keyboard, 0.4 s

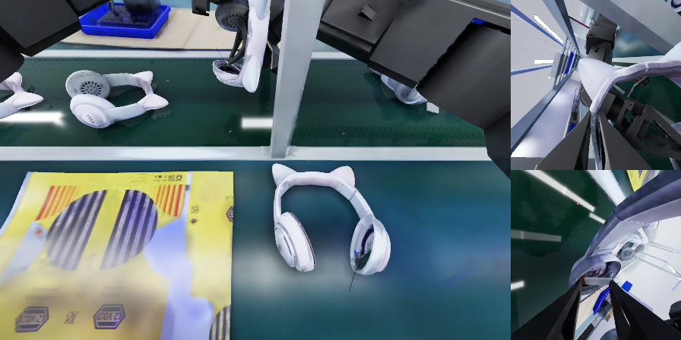R -40 274 456, -73 68 -9, -63 -72 -30, 40. L -15 137 458, 98 13 -16, -18 91 -38, 10. Base. Camera 388, 0 86 51, 100 0 0

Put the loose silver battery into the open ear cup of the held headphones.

R> a1 s1 x12 L> f3 x10
